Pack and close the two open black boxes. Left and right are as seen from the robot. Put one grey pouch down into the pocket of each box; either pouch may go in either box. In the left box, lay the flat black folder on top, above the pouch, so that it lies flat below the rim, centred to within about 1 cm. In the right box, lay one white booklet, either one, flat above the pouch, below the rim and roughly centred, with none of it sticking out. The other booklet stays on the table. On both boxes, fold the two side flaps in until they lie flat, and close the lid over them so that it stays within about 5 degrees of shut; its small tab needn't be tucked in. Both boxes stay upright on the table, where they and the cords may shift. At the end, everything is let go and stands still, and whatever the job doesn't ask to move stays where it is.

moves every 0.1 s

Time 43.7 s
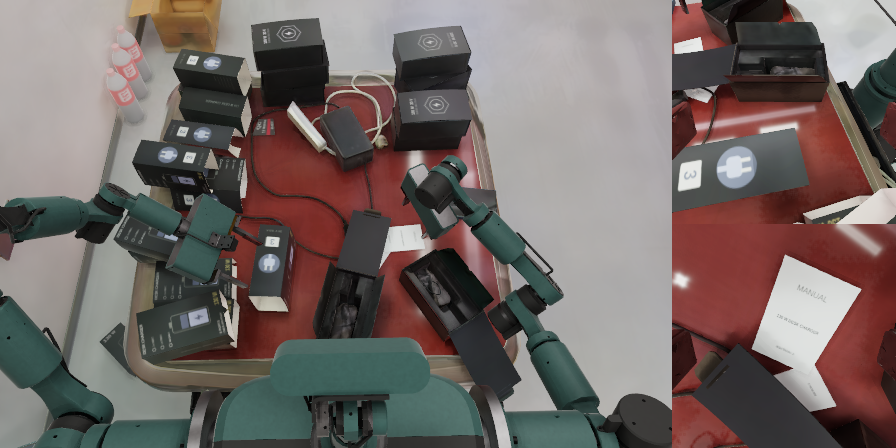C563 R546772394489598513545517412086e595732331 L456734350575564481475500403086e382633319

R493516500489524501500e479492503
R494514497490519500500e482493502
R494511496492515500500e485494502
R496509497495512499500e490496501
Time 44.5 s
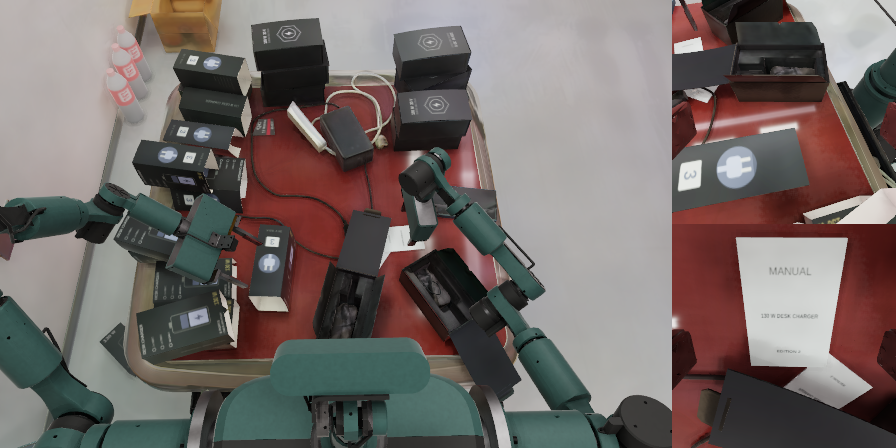C563 R542779392491600499510500401086e585728332 L456734350575564481475500403086e382633319

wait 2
R500506500
R501512499
R501514498
R501514499
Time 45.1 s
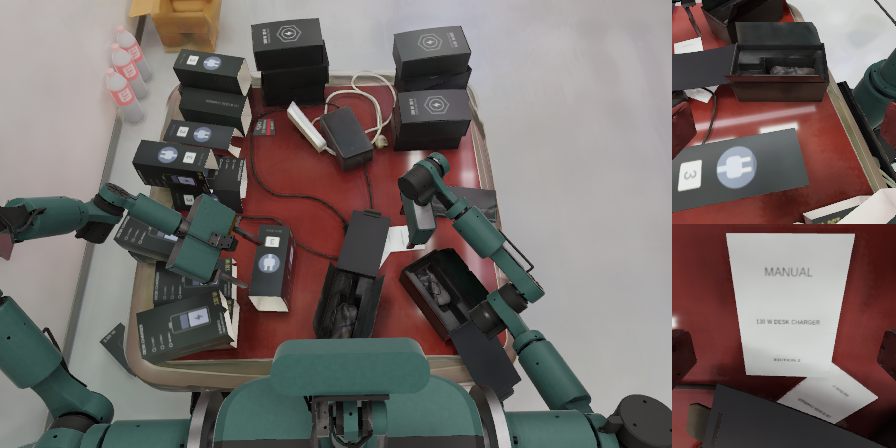C563 R542784392490600499510500401086e585730331 L456734350575564481475500403086e382633319

R501514499
R500514499
R500511499
R501511500
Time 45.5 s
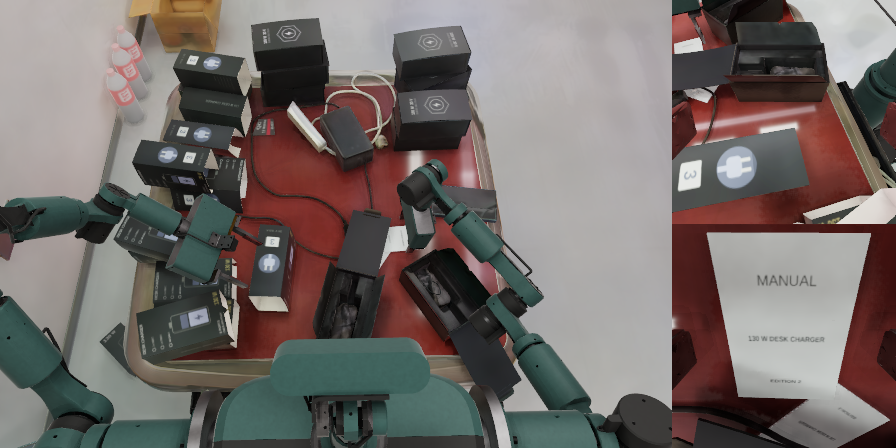C563 R542789392490600499510500401086e585732330 L456734350575564481475500403086e382633319

R501513500e494506495
R500514500e494507494
R499511499
R500505499
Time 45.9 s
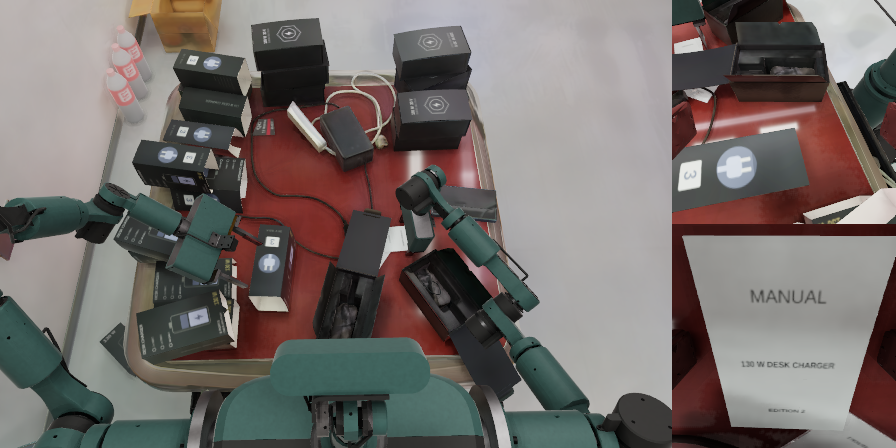C563 R543794392491600499510500401086e583734328 L456734350575564481475500403086e382633319

hold
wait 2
R499500500500501500495
R499501500500501500495
R500501501500500500494
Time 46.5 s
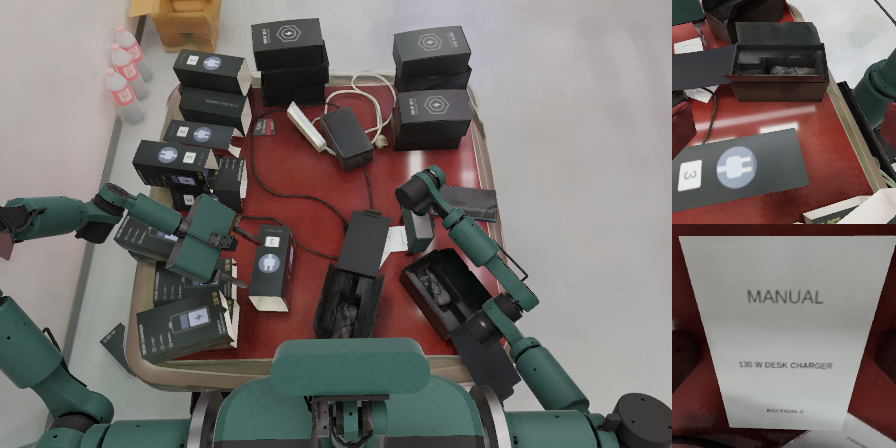C563 R543794392491600499510500400082e583734328 L456734350575564481475500403086e382633319

R500500501500500501495
R500500500500500500494
R500499500500500500494
R500500500500500500494
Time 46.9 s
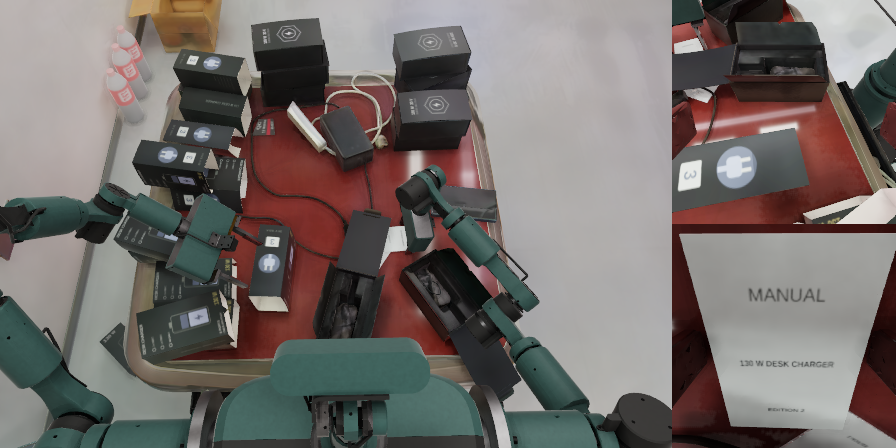C563 R542794392491600499510500400074e583734328 L456734350575564481475500403086e382633319

R500500500500500500494
R500500500500500500494
R500500500500500500494
R500500500500500500494
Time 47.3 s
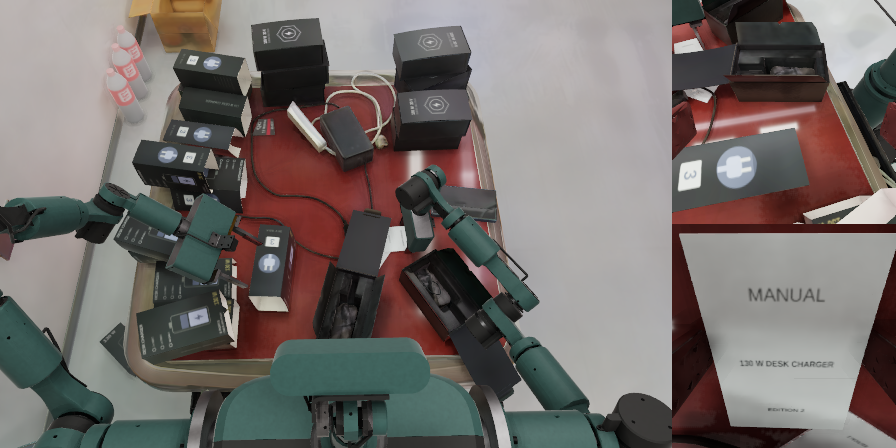C563 R542794392491600499510500400070e583734328 L456734350575564481475500403086e382633319

R500500500500500500495
R500500500500500500507
hold
hold
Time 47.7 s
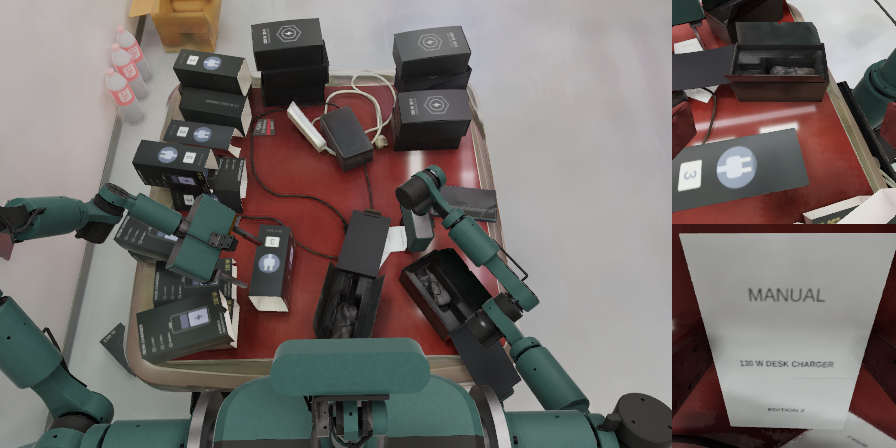C563 R542794392491600499510500400070e583733328 L456734350575564481475500403086e382633319

R503496504
R506493508
R506491509
R506491509
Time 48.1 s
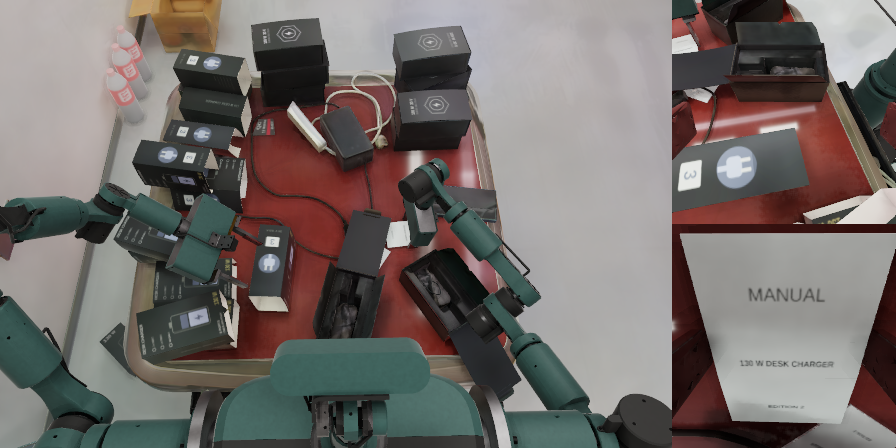C563 R544791394491600499510500400070e584731330 L456734350575564481475500403086e382633319

R506491509
R504495505
R502493503
R501488502
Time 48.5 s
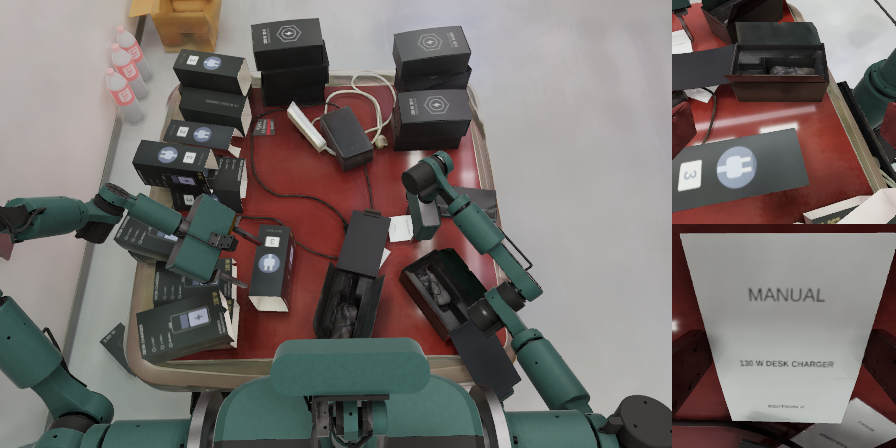C563 R546788397491600499510500400070e584728332 L456734350575564481475500403086e382633319

R501486502
R502486502
R502486503
R501490502
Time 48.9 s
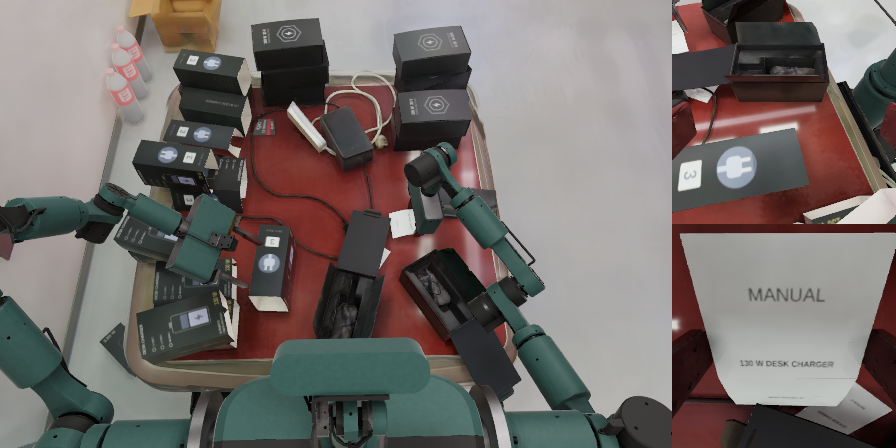C563 R547782398491600499510500401070e584726333 L456734350575564481475500403086e382633319

R500496501e496502499
Re496503498
hold
hold
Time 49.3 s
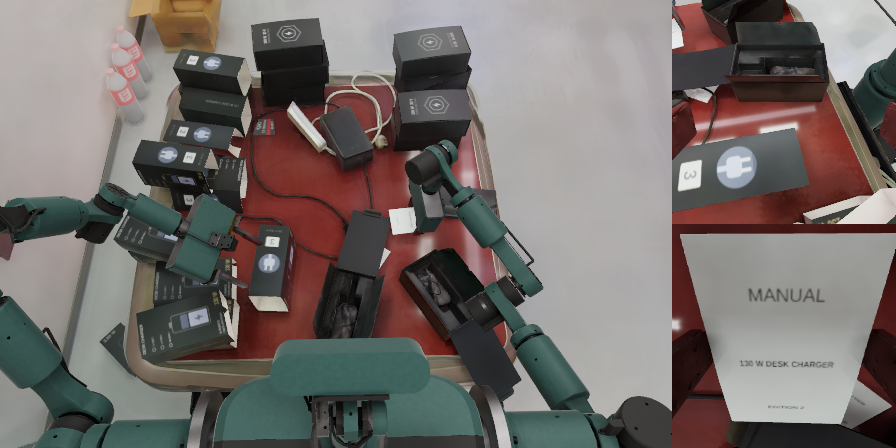C563 R547781398491600499510500400070e583726333 L456734350575564481475500403086e382633319

hold
hold
R500499499500499500500e501502499
R499496497501495501500e503502499
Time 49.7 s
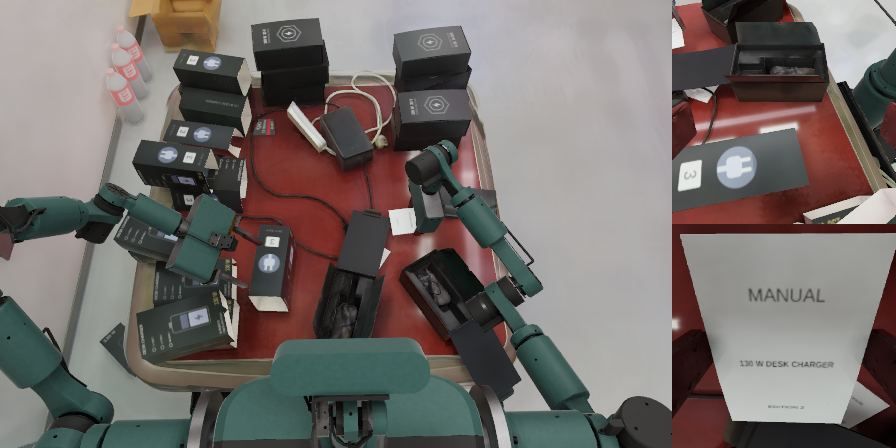C563 R547781398490600499512500401070e584726333 L456734350575564481475500403086e382633319

R497492495501489501500e505502500
R497488491501484501500e506501500
R496484488501480502500e507503500
R496481485501476503500e509502500
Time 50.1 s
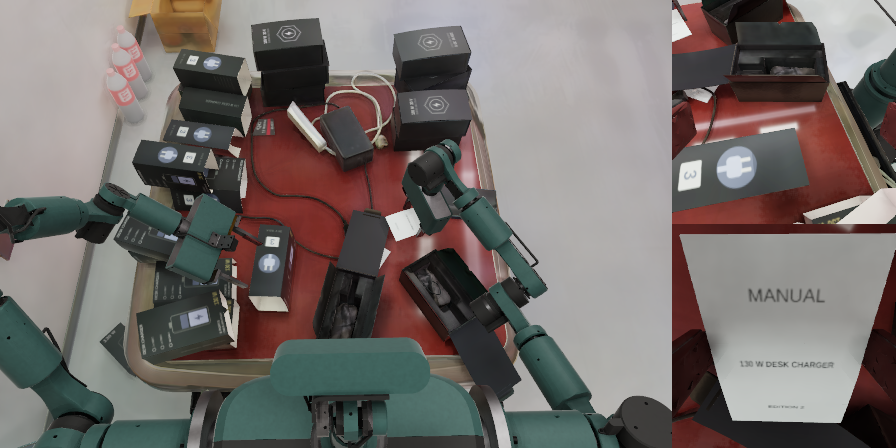C563 R545776394489599499533502406070e586727333 L456734350575564481475500403086e382633319

R497480481502473502500e511503500
R498479478502469502500e511503499
R500480475502466501500e511503499
R503481472502465501500e513504499
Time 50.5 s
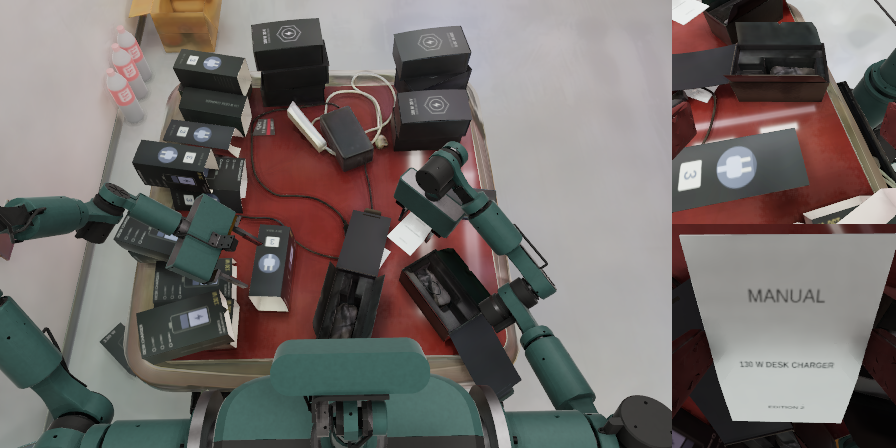C563 R544766383487599495577507437070e591728333 L456734350575564481475500403086e382633319

R505481469502464500500e514504499
R508483467502463499500e513504498
R510485467502463499500e513504498
R511487468502464499500e513504498
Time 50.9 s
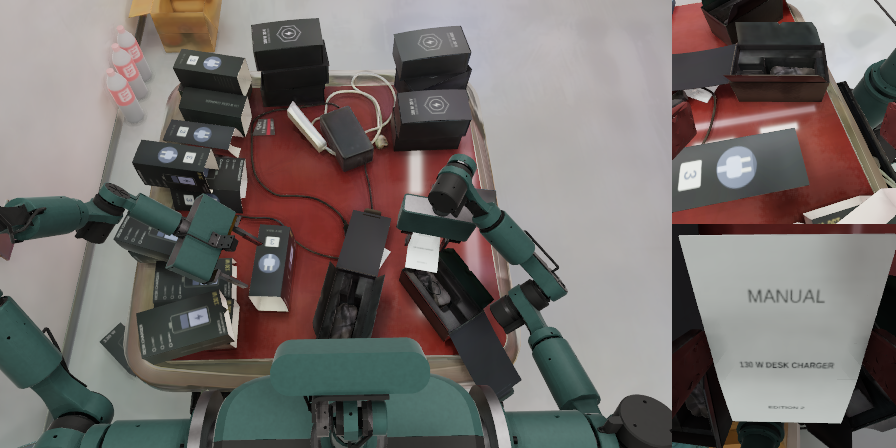C563 R548759369492599493599507490070e596730332 L456734350575564481475500403086e382633319

R514490470501465498500e512503498
R515491472501468497500e511502498
R515493475501471497500e510502498
R514495479501475497500e508502498
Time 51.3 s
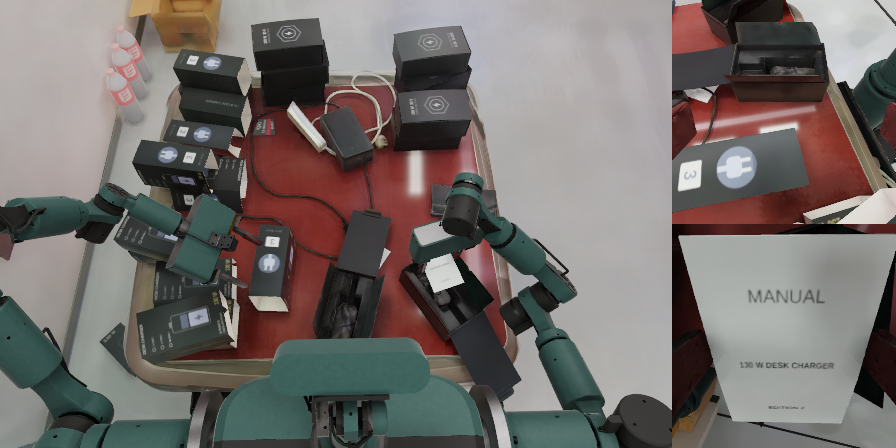C563 R554755357500600493593503537070e601731332 L456734350575564481475500403086e382633319

R512496483500480497500e506502498
R509497488500485498500e505501499
R505498493500492499500e504501499
R502499497e501501499
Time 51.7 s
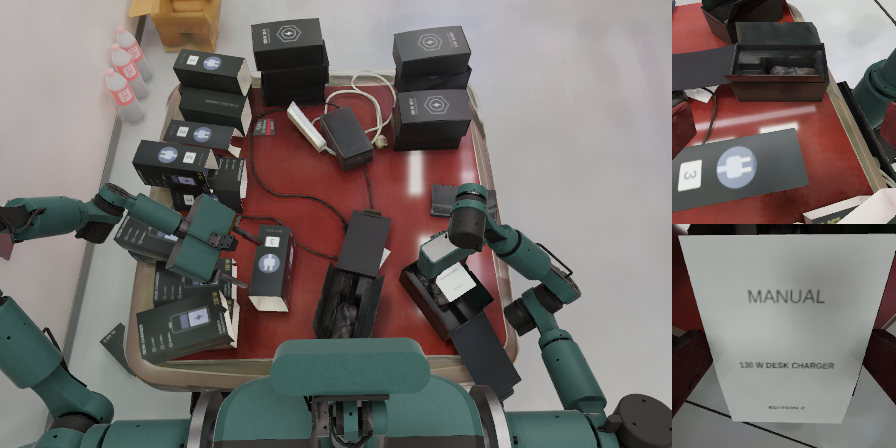C563 R558754352504600493585501553070e603731331 L456734350575564481475500403086e382633319

hold
hold
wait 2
R501506499
R501512499
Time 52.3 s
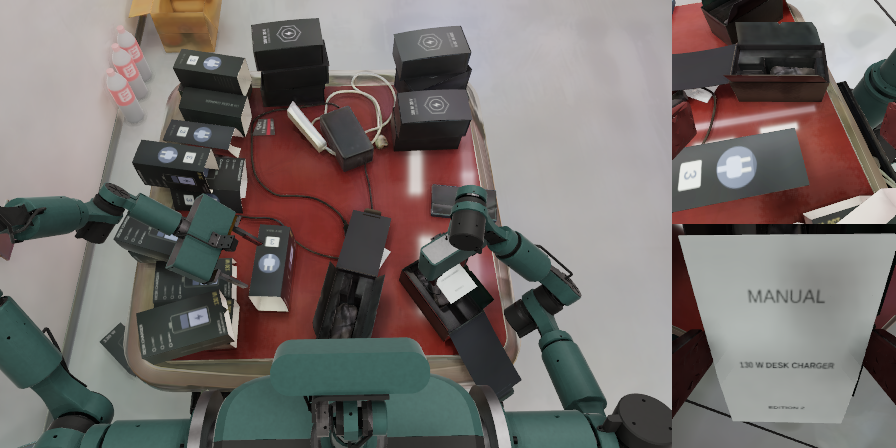C563 R558755352504600493584501554070e603732331 L456734350575564481475500403086e382633319

R500514499
R500514499e497513491
R500514499e496514490
R500514498500501500500
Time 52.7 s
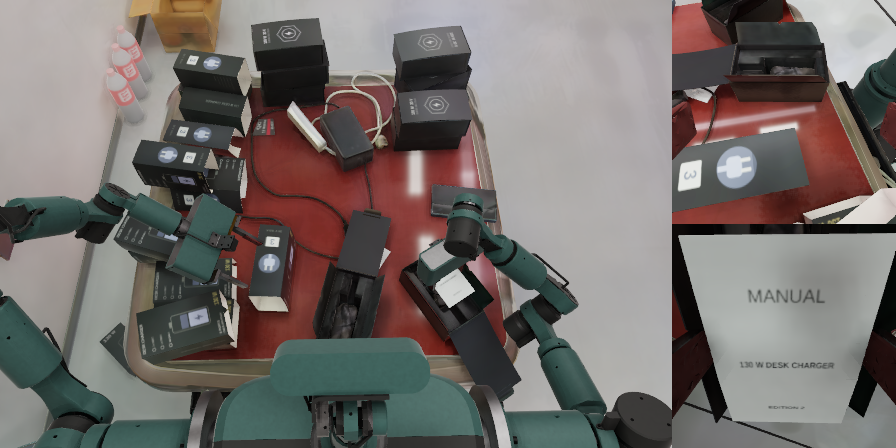C563 R558762351504600493585500553070e603737327 L456734350575564481475500403086e382633319

R501511498
R500511499
R500513499
R500514499e498511491
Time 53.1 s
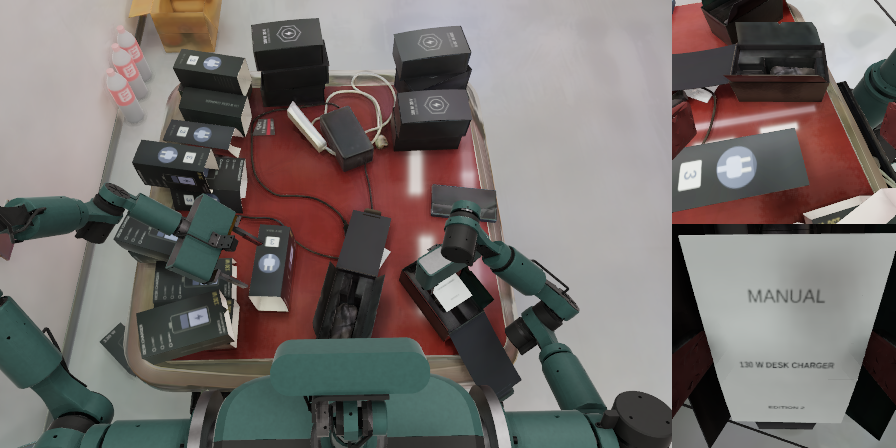C563 R558767351504600493585500553070e604740325 L456734350575564481475500403086e382633319

R500513500e496511491
R500513500
R500514500
R500514500
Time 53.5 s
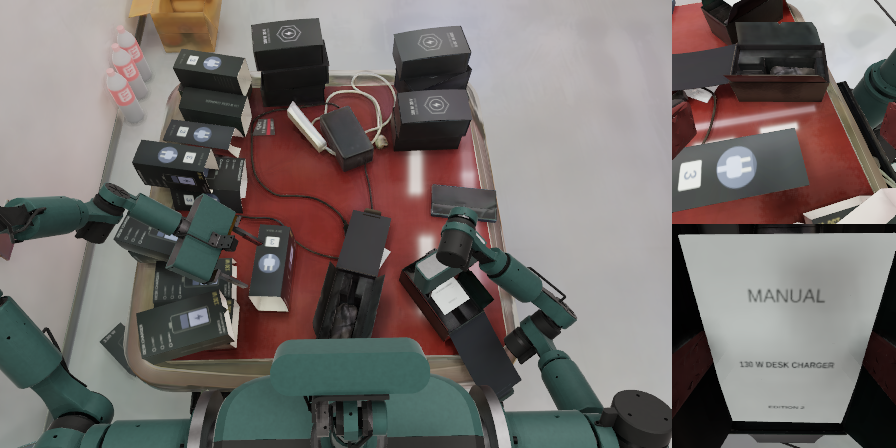C563 R558773351504600493585501553070e604743322 L456734350575564481475500403086e382633319

R500511500
R500505499500501500514
R501501500500501500505e497503497
hold
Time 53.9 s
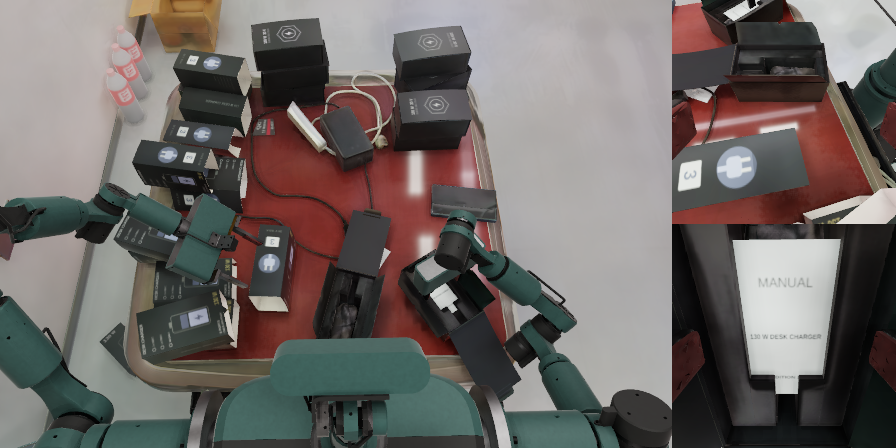C563 R558775351504600493585500552078e604744321 L456734350575564481475500403086e382633319

hold
hold
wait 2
R500494500
R500488500
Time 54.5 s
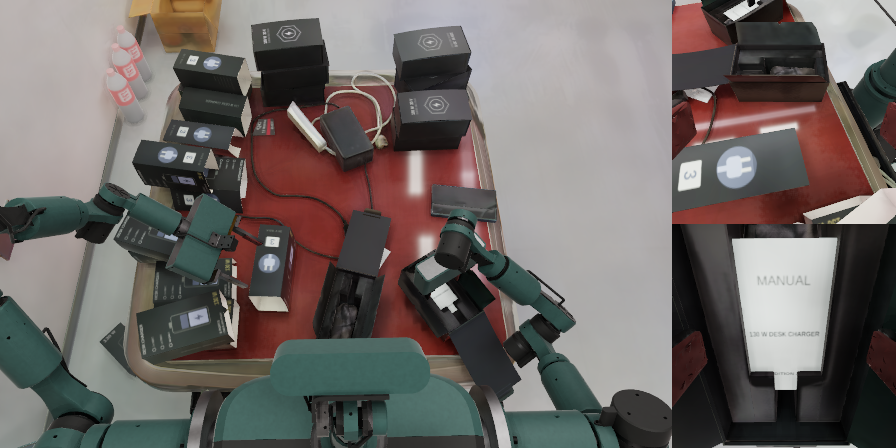C563 R558774351504600493585500552076e603744321 L456734350575564481475500403086e382633319

R501487498501499501500
R502487495503499502500
R502488495503500502500
R503488495503500502500
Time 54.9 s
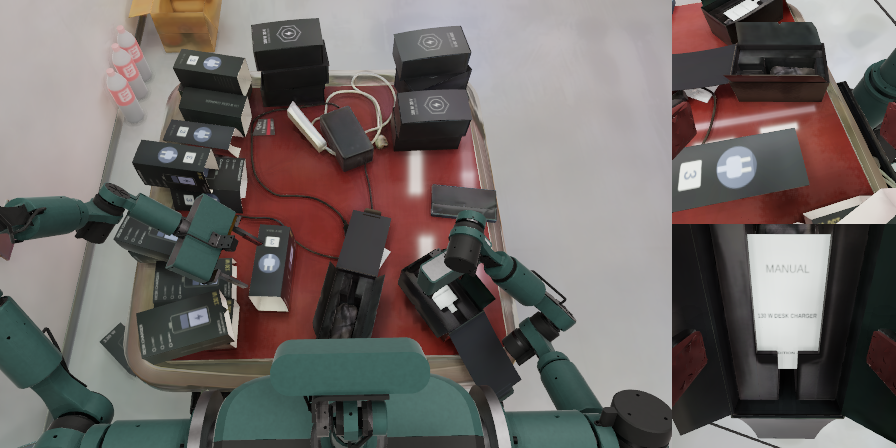C563 R559768349501600497585501553076e603744321 L456734350575564481475500403086e382633319

R503488495503500502500
R503488495503499502500
R502491496
R501497499
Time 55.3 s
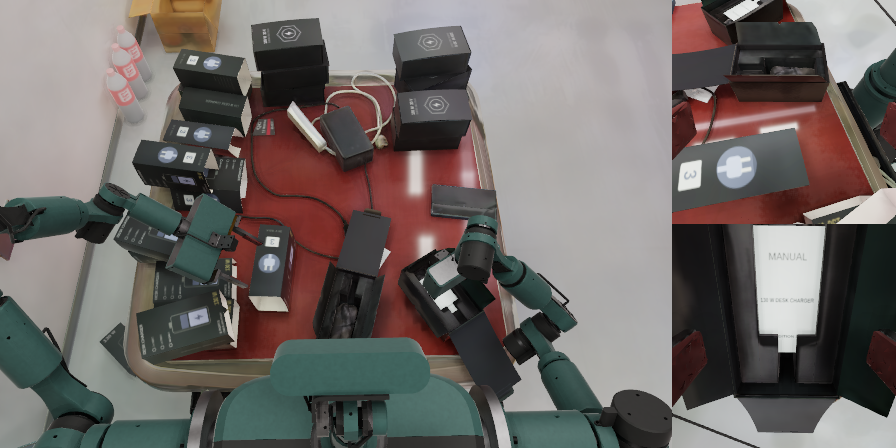C563 R560764347499600500584501554076e604744321 L456734350575564481475500403086e382633319

hold
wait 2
R505500503
R510500506
R512500507
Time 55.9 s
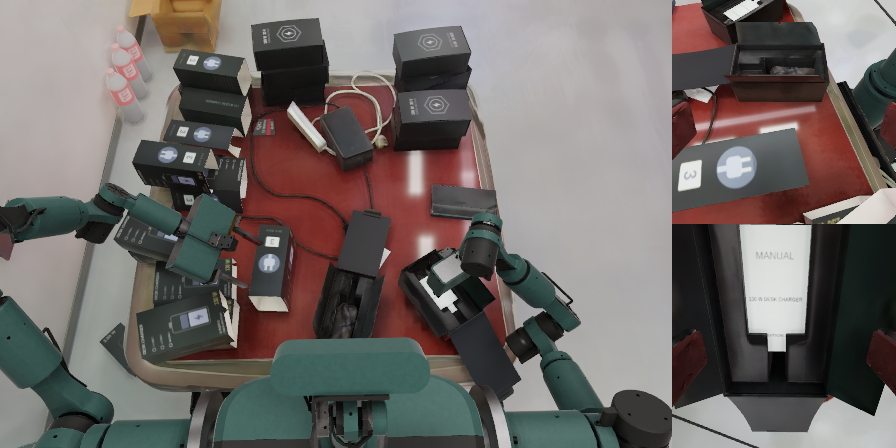C563 R563764349499600500584501554076e606744321 L456734350575564481475500403086e382633319

R507500505
R507501505501500500495
R511501507501500500495
R512501507
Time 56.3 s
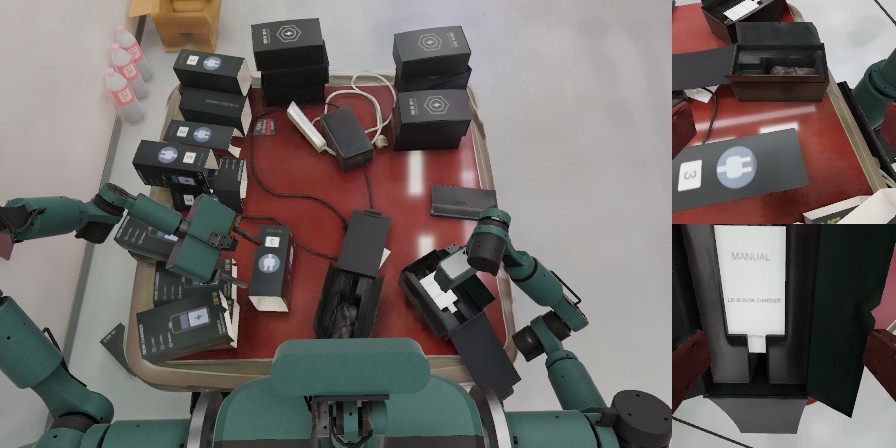C563 R566764351499600500584500554072e609743321 L456734350575564481475500403086e382633319

R508500505
R508501505
R510503507
R511504507
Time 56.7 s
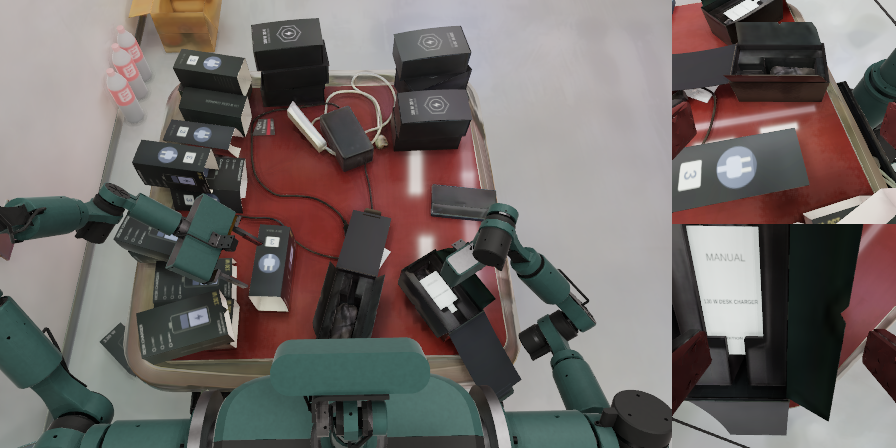C563 R570765354499600500584500554071e613743321 L456734350575564481475500403086e382633319

R506508504
R502513501
R501514500
R500509500
